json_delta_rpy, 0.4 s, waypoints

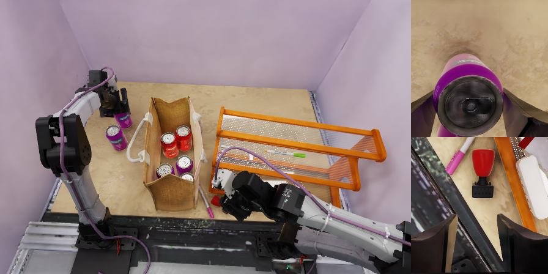R 104 -116 113, 29 49 -82, 87 -49 2, 45. L 490 362 95, 58 1 -82, 20 -97 12, 69. Camera -127 -15 860, 55 0 -83, 4 -100 2

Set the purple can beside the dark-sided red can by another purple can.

{"right": {"position": {"x": 0.0, "y": 0.1, "z": 0.0}, "rotation": {"roll": 0.1, "pitch": -0.2, "yaw": -0.2}}, "left": {"position": {"x": -7.7, "y": 1.4, "z": 4.5}, "rotation": {"roll": 0.1, "pitch": -0.2, "yaw": 0.1}, "grip": 0.92}}
